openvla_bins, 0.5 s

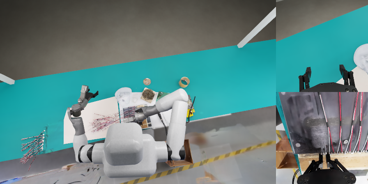R 19 261 1216, 1 34 94, -18 -92 34, 8. L -385 -8 1161, 19 -55 81, 97 23 -8, 72. Camera 1254, -1 -34 -94

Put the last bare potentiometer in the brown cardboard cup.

128 120 107 128 128 128 0 128 128 128 128 128 128 255
